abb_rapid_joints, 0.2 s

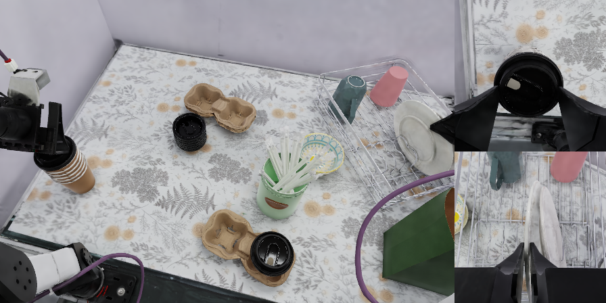R joints -22 109 93 -31 -47 -35, 482 -384 190, 71 49 -51, 55 -83 -4, 5. L joints 38 71 70 -62 18 28, 227 437 193, 54 2 -84, 10 -99 4, 70. Camera -31 -23 750, 51 13 -85, 24 -97 0
T_ROB_R: MoveAbsJ [-22.4,109.2,93.0,-31.1,-46.6,-35.0], vmax, fine, tool0;
T_ROB_R: g_MoveTo 4.8;
T_ROB_L: MoveAbsJ [37.9,70.6,69.9,-62.2,18.1,27.9], vmax, fine, tool0;
T_ROB_L: g_MoveTo 70.0;

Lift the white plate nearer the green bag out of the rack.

T_ROB_R: g_MoveTo 0.0;
T_ROB_L: MoveAbsJ [38.3,70.1,67.5,-60.4,18.3,28.3], vmax, fine, tool0;
T_ROB_L: g_MoveTo 68.0;
